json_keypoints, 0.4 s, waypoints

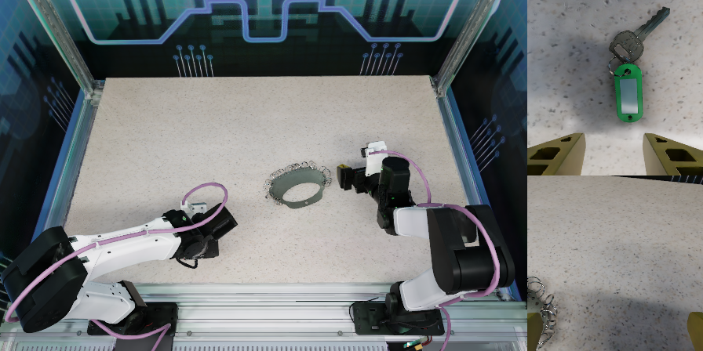R 380 -256 86, 86 18 -47, 21 -98 2, 95. L 170 165 42, 31 9 -95, 12 -99 -5, 40. Camera -159 -2 953, 50 1 -86, 0 -100 -1
{"right": {"points": [275.9, -277.5, 142.7, 367.6, -200.2, 85.1, 391.6, -312.2, 87.1]}, "left": {"points": [133.2, 154.4, 155.6, 173.7, 135.5, 40.3, 166.5, 194.6, 43.5]}}

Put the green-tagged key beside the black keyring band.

{"right": {"points": [276.0, -277.5, 142.7, 367.6, -200.2, 85.2, 391.7, -312.2, 87.2]}, "left": {"points": [149.8, 150.0, 134.2, 194.4, 128.7, 20.8, 184.1, 187.7, 21.5]}}
